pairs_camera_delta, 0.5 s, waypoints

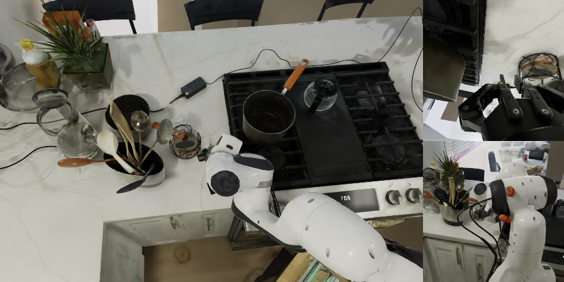R 15 17 1018, -5 -26 97, -96 29 3, 27. Camera 1031, 0 -46 -89

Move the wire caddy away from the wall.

position x=-49 y=-6 z=+12 rotation rx=+19.1 ry=-4.4 rz=+16.6 grip=+1
